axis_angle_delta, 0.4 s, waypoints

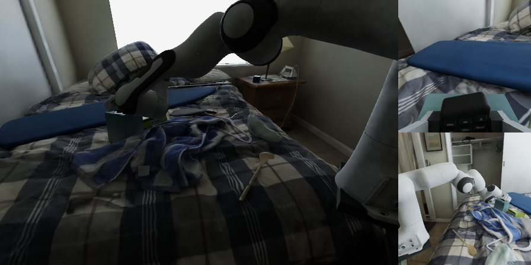R 867 31 231, 82 11 -56, 7 -99 -10, 39. Camera 145 504 518, 49 -74 -46, -83 -55 -1

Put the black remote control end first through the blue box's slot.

position: 0.0 0.0 0.0; rotation: -0.91 0.35 0.23 0.1; gripper: 5.6
